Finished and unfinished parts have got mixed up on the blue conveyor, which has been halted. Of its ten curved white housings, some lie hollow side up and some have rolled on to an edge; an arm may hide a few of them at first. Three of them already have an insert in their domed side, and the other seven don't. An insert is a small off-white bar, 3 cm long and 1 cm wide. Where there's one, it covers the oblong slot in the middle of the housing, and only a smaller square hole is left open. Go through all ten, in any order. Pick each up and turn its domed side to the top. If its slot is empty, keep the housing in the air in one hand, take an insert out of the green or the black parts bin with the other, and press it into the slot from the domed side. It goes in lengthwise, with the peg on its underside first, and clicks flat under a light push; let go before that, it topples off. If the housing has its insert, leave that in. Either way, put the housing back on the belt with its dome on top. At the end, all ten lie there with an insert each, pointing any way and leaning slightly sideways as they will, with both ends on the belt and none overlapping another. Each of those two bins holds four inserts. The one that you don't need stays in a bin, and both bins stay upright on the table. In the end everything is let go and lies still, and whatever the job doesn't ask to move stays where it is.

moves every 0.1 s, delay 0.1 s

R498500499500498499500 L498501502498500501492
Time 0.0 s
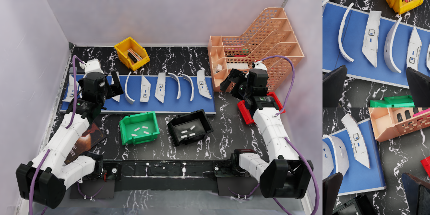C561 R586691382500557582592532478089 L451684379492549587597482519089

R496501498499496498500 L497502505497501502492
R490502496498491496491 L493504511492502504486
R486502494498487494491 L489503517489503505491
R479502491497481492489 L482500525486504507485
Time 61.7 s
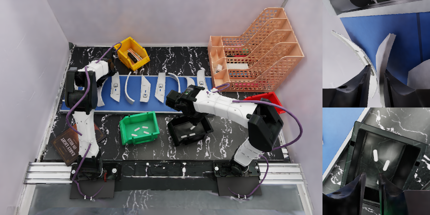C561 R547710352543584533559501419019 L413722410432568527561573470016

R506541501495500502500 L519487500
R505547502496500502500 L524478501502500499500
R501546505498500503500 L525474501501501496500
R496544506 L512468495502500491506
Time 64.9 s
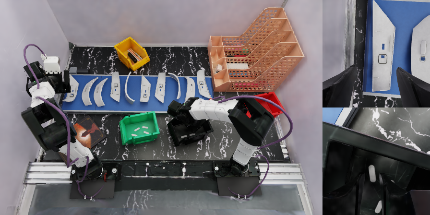C561 R549732353542585532559501419022 L391706394493570571600504506060

L510503506504506496500
L509503505504505497500
L507502503503504498500
L505500502502503499500
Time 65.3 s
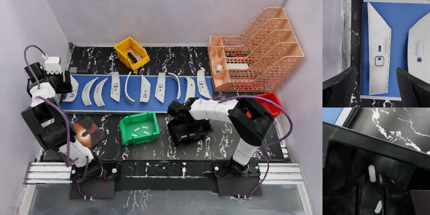C561 R549732353542585532559501419022 L393707395497568573600502503060

L502497502
L501497501
L500498500
hold
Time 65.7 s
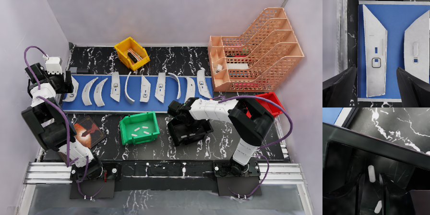C561 R549732353543585532559501419022 L394707395499567574600500501060

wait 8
R501502501 L499504503499498501505
R502503501 L499510506499497501505
R501505501 L498522512499497501507
R499507502 L497535516499497500500
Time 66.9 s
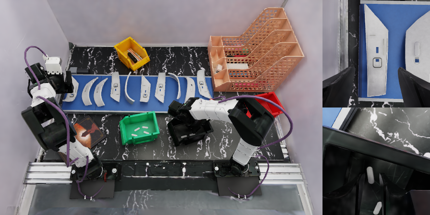C561 R550733353543585531559500419022 L393707396498567574600501502065

R497508503 L499543518499497499500
R496509503 L500546517499497499500
R497507502501500501496 L499536515
R496506502 L498528514502497501500
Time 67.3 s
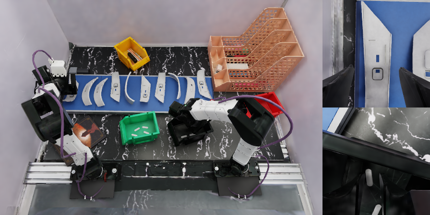C561 R550734353543585531559500419021 L393719400498569572600501502068

R496505502501500501494 L498518510503499501500
R496505502 L499513507503501500500
R496505503501500501494 L500510504
R496505503 L502508502
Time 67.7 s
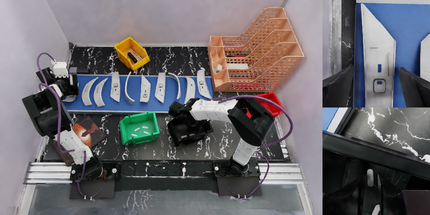C561 R551734353543585531559500419016 L392723403497568574600502503068

R497505502501500501494 L505508502
R497504502 L506508501
R497504502 L506508501
R497504503 L505508500
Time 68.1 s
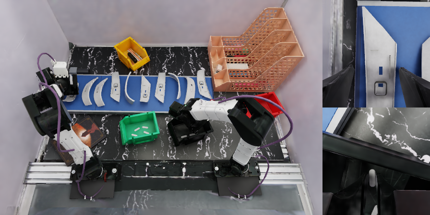C561 R551734352543585531559499419010 L392723404497567574600502503068

R497504503 L504506499
R498504503 L503503499
R497503503501500501490 L502502499
R497503503501500501490 L501502498
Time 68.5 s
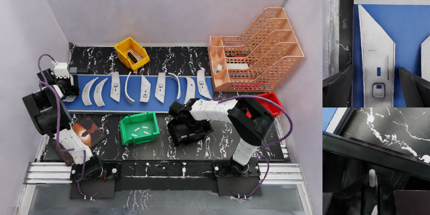C561 R551734352543585531559499419009 L393724404498566575600501501068

R496501503501500501492 L500502498
R496498504501500501492 L500502498
R495489505501500501492 L501502498
R495480506 L501502498
R494465507 L501502498
R495454506 L500502498
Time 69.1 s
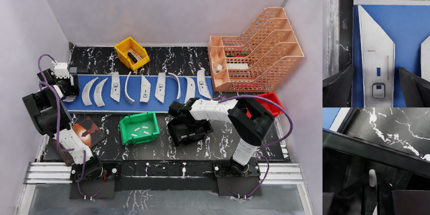C561 R550733353543585531559500419009 L393724404498566575600501501068

R499455503 L501502498
R503456499 L500502498
R506460497 L501501498
R506463496 L500501498
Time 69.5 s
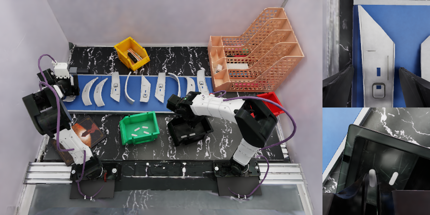C561 R547724355542585532559502419009 L393724404498566575600501501068

R506466497 L501501498
R505469497 L501501498
R505472498 L501502498
R504474498 L501501498
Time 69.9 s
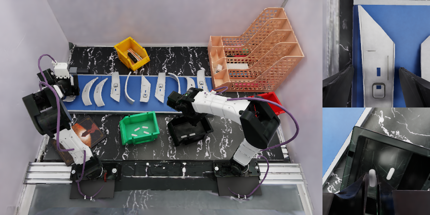C561 R548718355543585532559501419009 L393724404498566575600501501068

R504474498 L500501498
R503474498 L500502498
R503474499 L500501498
R502477499 L501501499
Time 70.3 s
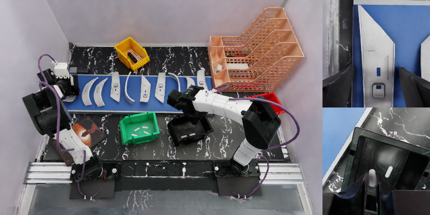C561 R548715355543585531559500419009 L393724404498566575600501501068

R503480499 L501501499
R503482499
R502483499
R502483499
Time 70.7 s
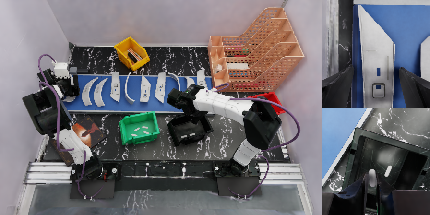C561 R549714355544585531559499419009 L393725404498566575600501502068

R501483499
R501485499
R502491499
R502497499
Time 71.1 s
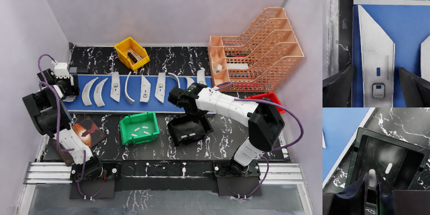C561 R548710355542585532559502419009 L393725404498566575600501502068

hold
hold
R499502501
R498502501
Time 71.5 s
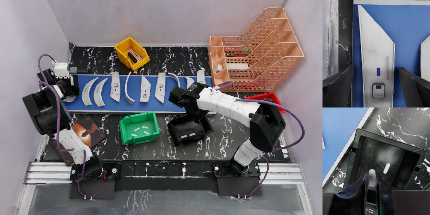C561 R549709354542585532559501419009 L393725404498566575600501502068

R499502501
R499501501
R499501501
R499501501
R499501501
R499501501
R497497501501499502492 L499500500500499500460
R496492501501497503492 L499500500500500500460
R492479500502494506492 L499500500500500501460
R490467499504490510492 L499500500500500501460
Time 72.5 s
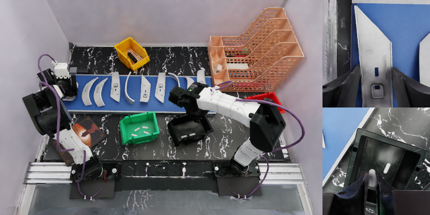C561 R549709355542585532560501420009 L393725403499567575600500502047

R489455496505487513492 L500500501500500501460
R490449493505485514492 L499500500500500500460
R492456493504486511492
R493460491503486510492 L499496500
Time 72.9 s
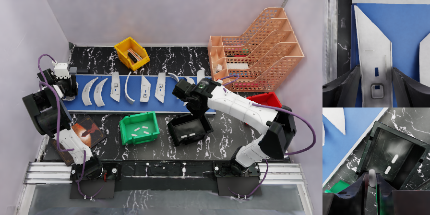C561 R545696356527587542567515427009 L393725403499567575600500502047

R493461490503485510492 L500492501
R494464490503486509492 L500490501
R491456489505484512492 L504476502501500499490
R490451488506482513492 L507462503502500497490
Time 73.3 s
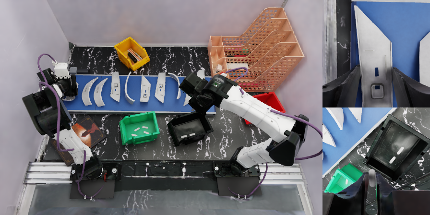C561 R543684354513587548573524437009 L393725403499568573600500502047

R489446487507480515492 L519447502505501493490
R488443487508479516492 L527432505509501491490
R489449487507480515492 L534429506514501489490
R489456487507481513492 L539433507516501486490
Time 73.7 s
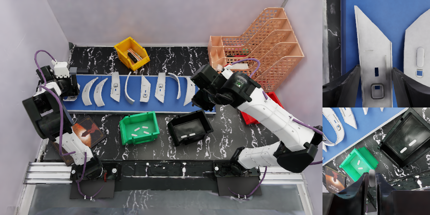C561 R540668351491583555578540452009 L399719398503573568600492503047

R490462489506483511492 L540444505516501484490
R488460488507483512492 L542454500514500482490
R487454489509482514492 L544461494512499481490
R489460489508485513492 L537465496512499484490
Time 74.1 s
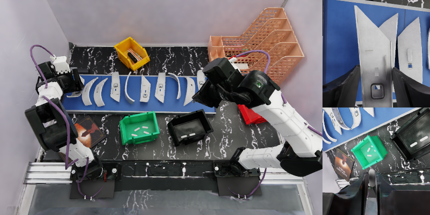C561 R539657348475578557580550466009 L409707396511568573598479504047

R489460490509485514492 L537462498513500483490
R487459490509485514492 L539461500514500482490
R485458491510485515492 L541462500514501481490
R483456491511485515492 L545460499515501480490
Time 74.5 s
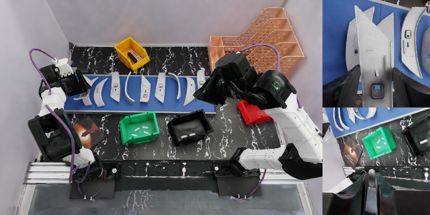C561 R538647345461572557578559479009 L420703391519564574593464508047

R483458491511485515492 L545457500516501479490
R483461492511487514492 L541458502516501480490
R481468495510488513492 L541456503517502480490
R479475496509490512492 L541455503517502479490
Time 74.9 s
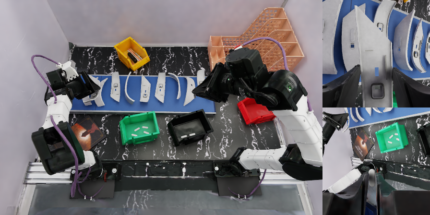C561 R535639343449565557574566491009 L433699387528558576585447509047

R480479498508492511492 L539457503517502481490
R479486499507493509492 L541455501517503480490
R477493499505494508492 L542454501517503479490
R478498499504495507492 L539455501516503480490
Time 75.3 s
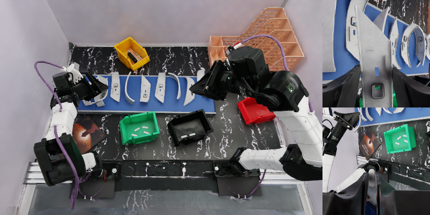C561 R532636343444560557571570497009 L444694384537549579574433508047

R480499500504496506492 L540454499516503479490
R483496501504497507492 L541453497516503478490
R486493501504499507492 L538455496515503480490
R489491502504499507492 L539454495515503479490
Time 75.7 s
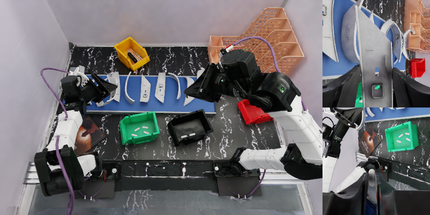C561 R528639343442560555571570499009 L456690381546539580559420506047

R490490501504499506492 L538453495515502478490
R492491501503500506492 L534456495515502480490
R492492501503500506492 L535454493514501478490
R492492501503500506492 L534451493515501477490
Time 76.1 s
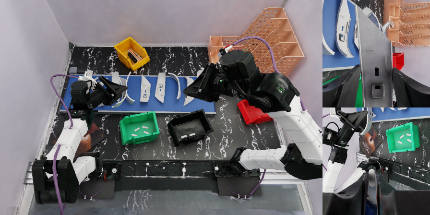C561 R528639343441559556571570500009 L469686376555530578544410503047

R492492501503500506492 L529452494515500479490
R494491501502500505492 L530450492515500477490
R495492501502500504492 L530446490515500475490
R497495501501500503492 L525448491514499477490
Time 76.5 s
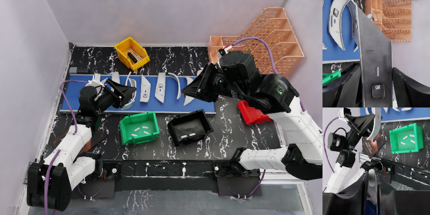C561 R526638343439556556569573501009 L479682372560520577528404502047

R498497500 L526445489514500475490
L525441488515500472490
L520445489514499475490
R501502499 L521442486514500473490
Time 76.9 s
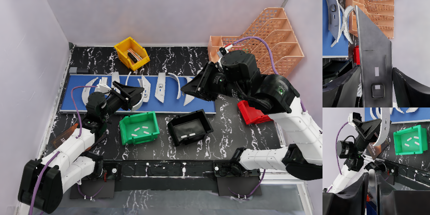C561 R525636343438554557567575502009 L489677368564508576511401501047

R501502499 L521439485513500471490
R501502499 L516443488513500473490
R501502499 L517442484512501472490
R501502499 L516438483512501469490
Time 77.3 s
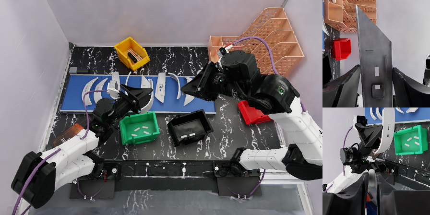C561 R525636343438554557567575502009 L498671363567497574496400500047

R501502499 L512441484512500471490
R501502499 L514439480511502469490
R501502499 L512436479510501468490
R501502499 L508438481510500469490
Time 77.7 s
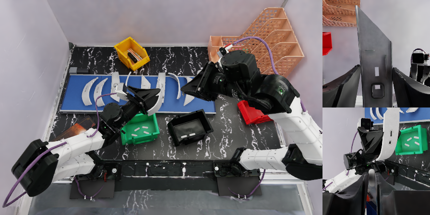C561 R525636343438554557567575502009 L507664359567485572478402500047

R500502499 L509436478510502468490
L505432480510501467490
L504430480509501466490
L499433482510501470490
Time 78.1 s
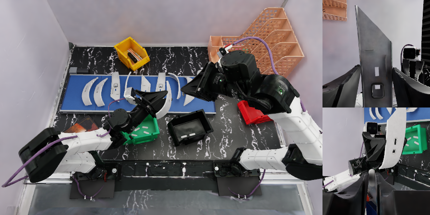C561 R526636343438554557567574502009 L515661354566476571465406502047

L494437484509500471490
L492443485508500473490
L493447485507501474490
L494451484506502476490
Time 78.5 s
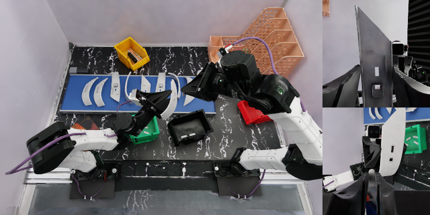C561 R526637343438554557567574502009 L519655351563468571453412501047

L491452486506502477490
L490453488506501478490
L490455488506502479490
L491457487506502479490
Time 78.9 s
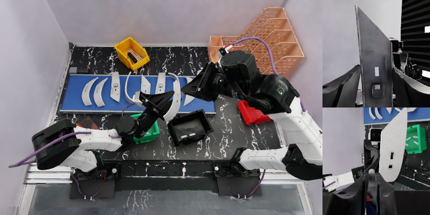C561 R526637343438554557567574502009 L521652348561464571447415502047

L491459487506502480490
L490460488506502481490
L488461490506502482490
L486461492506501483490
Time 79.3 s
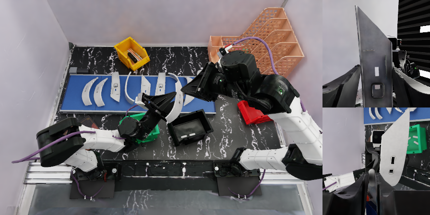C561 R526637343438554557567574502009 L522651347560461570444417502047

L486463492506502484490
L488465492506502485490
L488465492506502485490
L488468492506502486490
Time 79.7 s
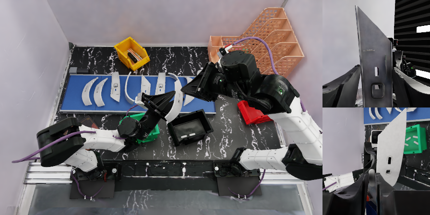C561 R526637343438554557567574502009 L522649347558459570441420502047

L490475493505502489490
L492484494503501493490
L495490495502501496490
L498494496502501498490
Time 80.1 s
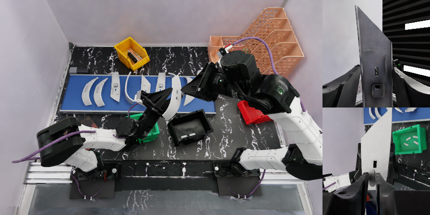C561 R526637343438554557567574502009 L519643346554451569433425500047

L498496498
L499498499
hold
hold
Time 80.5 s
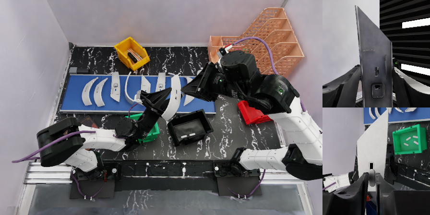C561 R526637343438554557567574502009 L519642345554450568432427499047

hold
hold
hold
hold
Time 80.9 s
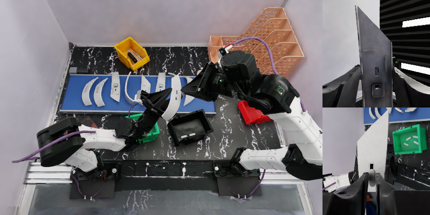C561 R526637343438554557567574502009 L519642345554449567432427499047

R497502503
R494504504499500500492
R492506505498501500492
R493504505
R492504506
R491503507
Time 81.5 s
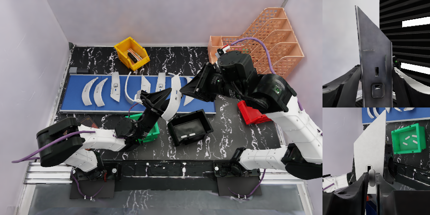C561 R525638343439556556568573501009 L519641345554449567432427499047

R490504507499501501492
R489504507
R491502506
R494500505
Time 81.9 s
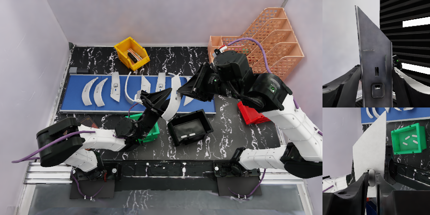C561 R523640344439557555568573500009 L519642345554449567432427499047

R495499504
R495499504
R495499504
R495499504
R496499504
R496500503
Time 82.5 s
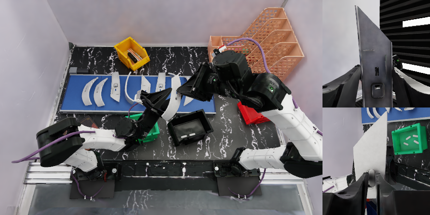C561 R522639345439556556568574500009 L519642345554449567432426499047

R498502502
R499502501
R499502501
R500502501
R500502501
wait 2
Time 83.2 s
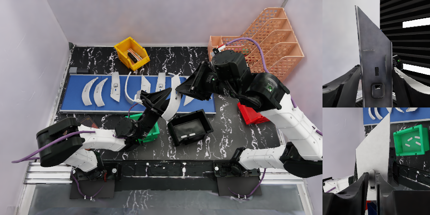C561 R522639345439556556567574499009 L519642345554450567432426499047

R499503501499500499492
R499505502
R499506503498501498492
R499507503
R498508503498500497492
R498508501498499497492
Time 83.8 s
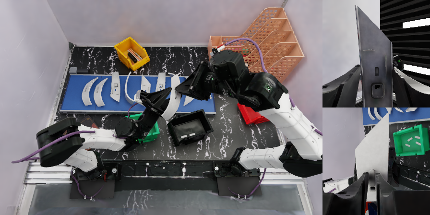C561 R521640346440556556567574498009 L519642345553450568433426499047

R499508500498499497492 L502498497
R498509499498499497492 L503496496501502499490
R497512498497498497492 L505494494502503499490
R495514498496497496492 L506491493503504499490
R492519496494496495492 L509487491504505499490
R490523495493495494492 L512483488506507499490
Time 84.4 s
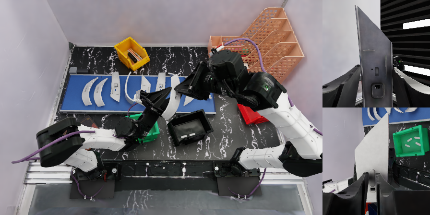C561 R521640346440556557567574498009 L519642346553450569433426498047

R487528494491494493492 L516479486507508498490
R485533492490493492492 L518475483508509498490
R485533492490493492492 L518475483508509498490
R484532491489493493492 L517475482509510498490
R484533490489492493492 L517476481509510498490
R484533489488492493492 L517476480509510498490
